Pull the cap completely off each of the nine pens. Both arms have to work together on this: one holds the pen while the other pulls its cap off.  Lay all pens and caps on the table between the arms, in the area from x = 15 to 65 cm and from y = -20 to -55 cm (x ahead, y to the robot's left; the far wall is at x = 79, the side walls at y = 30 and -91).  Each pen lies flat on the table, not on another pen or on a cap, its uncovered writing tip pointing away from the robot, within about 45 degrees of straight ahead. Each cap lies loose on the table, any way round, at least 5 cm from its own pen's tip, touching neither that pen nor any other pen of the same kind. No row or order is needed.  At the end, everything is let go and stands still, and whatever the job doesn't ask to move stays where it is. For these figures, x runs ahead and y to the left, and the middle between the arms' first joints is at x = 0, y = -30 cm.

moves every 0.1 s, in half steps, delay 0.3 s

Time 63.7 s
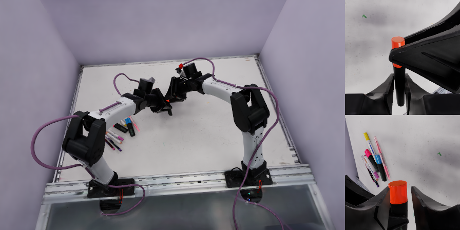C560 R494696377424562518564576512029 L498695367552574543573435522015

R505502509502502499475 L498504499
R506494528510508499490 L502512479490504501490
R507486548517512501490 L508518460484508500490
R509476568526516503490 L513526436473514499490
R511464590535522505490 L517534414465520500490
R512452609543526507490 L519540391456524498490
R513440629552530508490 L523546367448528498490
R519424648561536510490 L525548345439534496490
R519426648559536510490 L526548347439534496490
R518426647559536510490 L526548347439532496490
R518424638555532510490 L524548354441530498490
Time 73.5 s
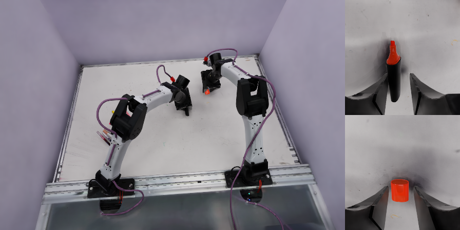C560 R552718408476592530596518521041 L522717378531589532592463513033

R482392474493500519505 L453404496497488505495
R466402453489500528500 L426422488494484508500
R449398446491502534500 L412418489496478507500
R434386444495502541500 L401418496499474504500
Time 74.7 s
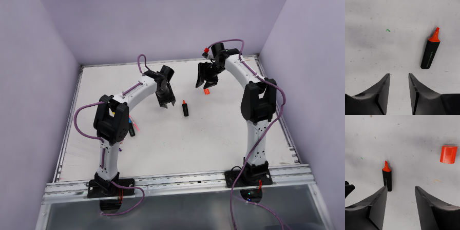C560 R537694396451584523587546516045 L496702374513596525592479532029

R402414446497500549500 L400466482501472510500
R401424449498500544500 L400470484501472510500
R399432451499498542500 L400472482501472510500
R424436467503498532500 L397476481501472510500
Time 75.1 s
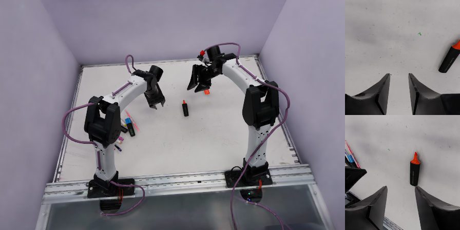C560 R525689388438576520578561512045 L483701372505597524589485542029

R450440483505500524500 L397476481501472512500
R474438495507500519500 L400478482501472512500
R487440497506500515500 L400480482504472513500
R490444493506498513500 L399484481504472513500
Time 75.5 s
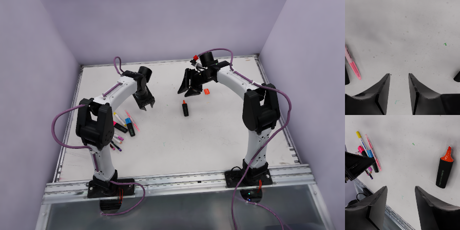C560 R513688381428568517570571510045 L469701371496597522585491552029

R491446490505498511500 L398486479504474513500
R491448490505498511500 L402486484506474513500
R491448490505498511500 L403490488508474514500
R493448490505498511500 L431486492509480510500
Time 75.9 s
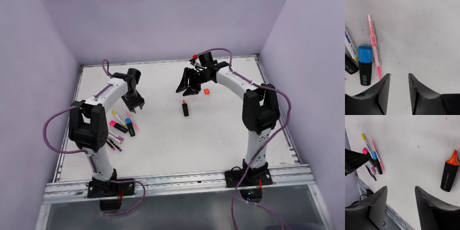C560 R511687382427566519568573510045 L455702368488597519579498562029

R492448488505498511500 L436488495510486507500
R492448488505496509500 L443488497510490506500
R492448488505496509500 L441490498510492506500
R493448490505496509500 L452486499510494506500
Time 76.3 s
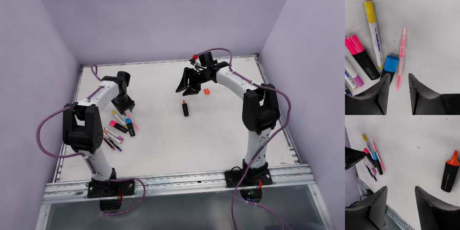C560 R511687382427566519568573509045 L443705366480597516571503570029

R493448490505496511500 L461490501509498504500
R493448490505496511500 L471492500509500504500
R493448490505496509500 L471494502509498502500
R493448490505498509500 L473492501509498502500
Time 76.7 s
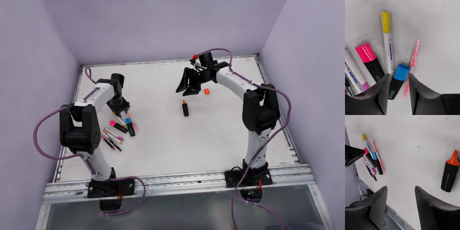C560 R511687382427566519568573509045 L437707365478596516569504572029

R493448490505498509500 L474490503509498502500
R493448490505498509500 L477492500509498502500
R493448490505498509500 L477494500508498500500
R493448490505498509500 L479492500508498500500
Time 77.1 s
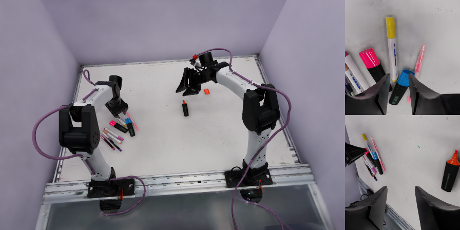C560 R511687382427565519568573509045 L435709365478596516569504572029

R493452490505496509500 L482486503508498500500
R493466491504496507500 L488482503508498500500
R495484495 L492480502508498500500
R495496497 L492480500506498500500
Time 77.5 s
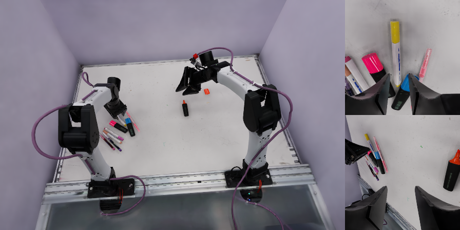C560 R511684382426564520566574510045 L433712364477596516569504572029

R498500499 L492480500506498500500
L492478500506498500500
L492478500506498500500
L492478500506498500500
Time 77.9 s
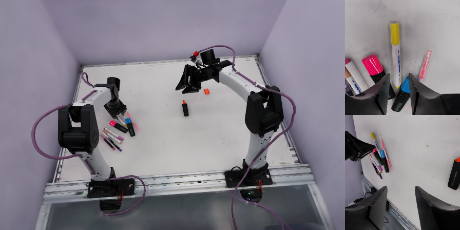C560 R511681381424562520564575512045 L432712365477596517570503572029

L492478500506498500500
L492478500506498500500
L492480500506498500500
L493486498
L495496497
L499504496
L499504496
L497504497
